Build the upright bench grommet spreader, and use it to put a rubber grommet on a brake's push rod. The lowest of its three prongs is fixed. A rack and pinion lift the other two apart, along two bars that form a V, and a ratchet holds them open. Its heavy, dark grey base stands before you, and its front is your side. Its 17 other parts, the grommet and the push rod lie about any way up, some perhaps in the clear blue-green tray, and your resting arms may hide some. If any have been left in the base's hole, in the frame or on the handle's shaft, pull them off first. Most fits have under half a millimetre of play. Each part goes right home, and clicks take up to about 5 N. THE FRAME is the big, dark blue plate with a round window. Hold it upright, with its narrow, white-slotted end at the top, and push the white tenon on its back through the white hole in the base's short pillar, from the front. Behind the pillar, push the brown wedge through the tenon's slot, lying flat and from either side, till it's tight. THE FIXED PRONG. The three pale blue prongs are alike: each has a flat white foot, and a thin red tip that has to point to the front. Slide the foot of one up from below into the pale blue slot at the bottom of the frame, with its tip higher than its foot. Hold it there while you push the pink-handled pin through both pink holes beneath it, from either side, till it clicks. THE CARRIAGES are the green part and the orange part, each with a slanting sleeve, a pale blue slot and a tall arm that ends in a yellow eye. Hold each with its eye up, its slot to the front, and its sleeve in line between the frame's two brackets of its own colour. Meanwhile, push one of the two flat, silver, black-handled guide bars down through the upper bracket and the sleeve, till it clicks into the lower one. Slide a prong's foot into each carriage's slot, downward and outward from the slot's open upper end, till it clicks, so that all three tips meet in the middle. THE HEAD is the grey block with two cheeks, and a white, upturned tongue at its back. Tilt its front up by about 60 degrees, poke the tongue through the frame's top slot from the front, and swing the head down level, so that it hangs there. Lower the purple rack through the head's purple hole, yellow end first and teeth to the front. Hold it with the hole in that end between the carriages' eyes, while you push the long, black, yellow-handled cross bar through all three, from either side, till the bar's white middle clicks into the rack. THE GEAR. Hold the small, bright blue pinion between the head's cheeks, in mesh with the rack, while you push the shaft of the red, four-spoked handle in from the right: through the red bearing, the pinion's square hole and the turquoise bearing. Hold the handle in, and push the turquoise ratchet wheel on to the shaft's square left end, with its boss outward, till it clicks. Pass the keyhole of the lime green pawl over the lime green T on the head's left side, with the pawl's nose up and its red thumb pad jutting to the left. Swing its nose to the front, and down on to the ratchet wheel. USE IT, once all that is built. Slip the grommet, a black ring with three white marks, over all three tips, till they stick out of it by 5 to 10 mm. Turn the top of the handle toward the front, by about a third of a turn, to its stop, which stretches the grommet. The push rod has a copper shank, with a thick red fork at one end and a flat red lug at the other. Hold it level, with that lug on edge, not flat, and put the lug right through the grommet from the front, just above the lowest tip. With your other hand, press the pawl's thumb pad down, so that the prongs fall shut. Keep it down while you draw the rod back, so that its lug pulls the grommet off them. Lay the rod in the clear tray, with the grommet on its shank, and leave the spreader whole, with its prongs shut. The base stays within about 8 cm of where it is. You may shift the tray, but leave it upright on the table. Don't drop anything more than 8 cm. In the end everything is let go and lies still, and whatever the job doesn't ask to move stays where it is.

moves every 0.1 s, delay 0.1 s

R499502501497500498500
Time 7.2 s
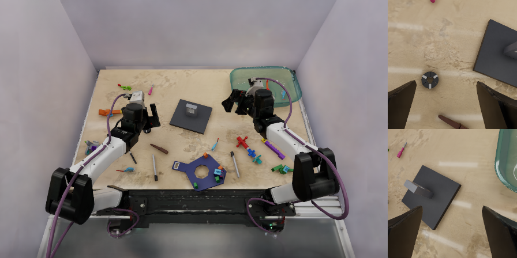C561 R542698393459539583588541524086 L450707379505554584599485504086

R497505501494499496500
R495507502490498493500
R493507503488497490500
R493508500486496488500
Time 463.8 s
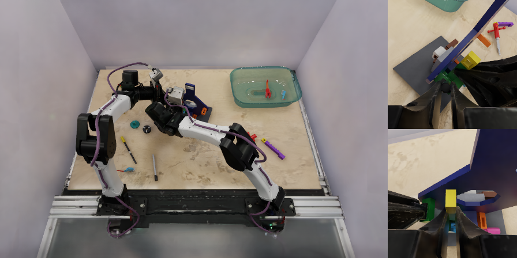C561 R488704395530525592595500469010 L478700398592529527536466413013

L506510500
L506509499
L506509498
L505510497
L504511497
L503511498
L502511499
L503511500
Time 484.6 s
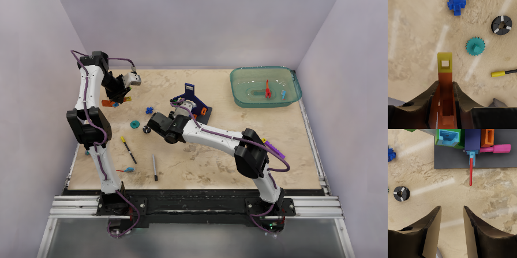C561 R482712366505570571592523470034 L421704400534592518536505407018

R489490471482503528505 L532487476494493498490
R489490471482504528500 L533490475493493497490
R486488472483505529500 L535494472491494495490
R485488471483505529500 L536497470491494493490
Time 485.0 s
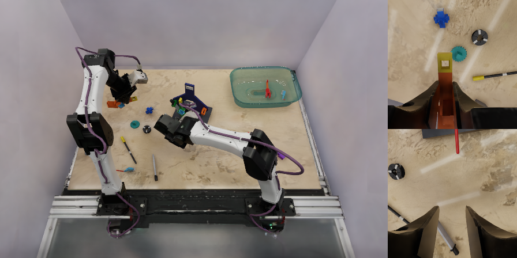C561 R482715356494583555586532461040 L430697393535592518540503408018

R486489470482506529500 L538504468489494491490
R485487470482506529500 L540509466487495489490
R485483482488505524500 L530509478490496491490
R485483481488505523500 L529515480489496490490
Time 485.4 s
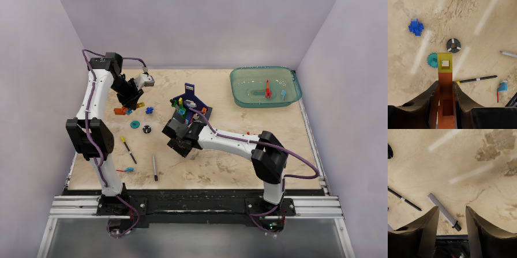C561 R482719345481590539578538450040 L440695383540591512544492410018

R486483479486505524500 L528520478488497489490
R490486474484505524500 L531527473485497487490
R491485473483505524500 L534527472485498486490
R488481484489504520500 L533528473486498485490
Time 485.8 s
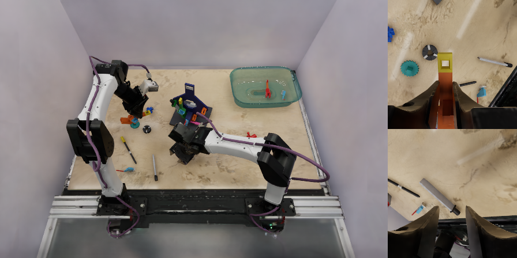C561 R482721336470592526570540440040 L447700375548588502545477414018

R486478494495503516500 L531528473486498485490
R486477502499502513500 L529529472485497484490
R488478505501502510500 L529528472485497484490
R491480505501501509500 L528528470484497483490
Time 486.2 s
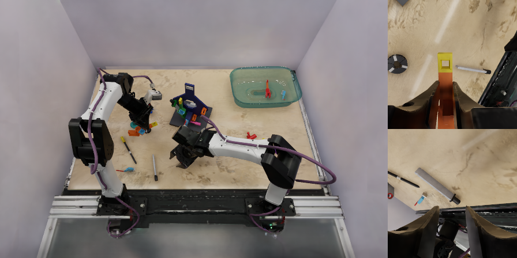C561 R481721333463591520564540435040 L453708365558581490544458420018

R492480505502501508500 L528527467484497483490
R493482505502501507500 L527525465484496482490
R495487504501501505500 L526523463483495482490
R498494502 L521515475488496485490
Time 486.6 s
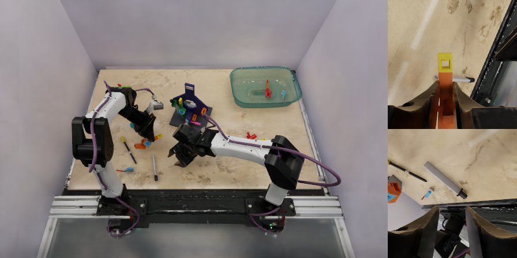C561 R479717333458588521561545435040 L459717354569569480540441430018

L520513474487495485490
L520513472487495484490
L518513472486495486490
L516511472486495487490
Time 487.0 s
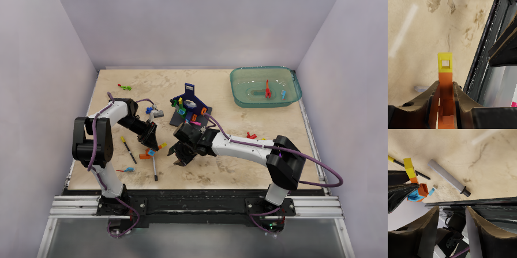C561 R479716334457588521560546434040 L463721345578558476535428440018

L515507477488494487490
L514507475488494488490
L512506477489495489490
L511501483491495491490
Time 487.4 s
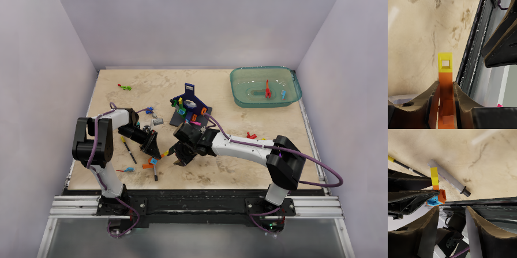C561 R479716334457588521560546434040 L466724337584548473530419450018

L510498487493496492490
L510496488493496493490
L509496488493497494490
L509497488493497494490
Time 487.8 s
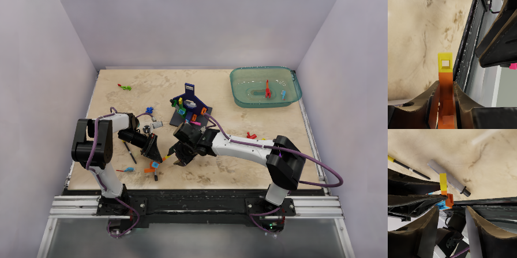C561 R479716334457588521560546434040 L468723334587543474528416454018

L509497487492497494490
L509497487492498495490
L508498489493499496490
L507499492495499496490
